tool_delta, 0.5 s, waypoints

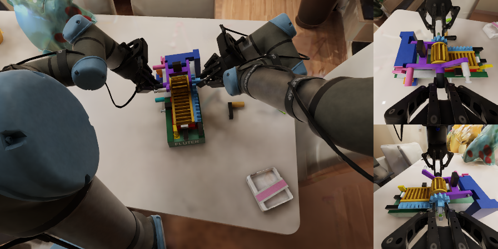R -6 649 511, -81 58 -10, -10 3 99, 26. L -161 645 495, 50 87 4, 10 -1 -99, 22. Camera 758, -7 88 46, 100 8 0

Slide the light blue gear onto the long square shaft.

R500499499501501499515 L500500500500500500478
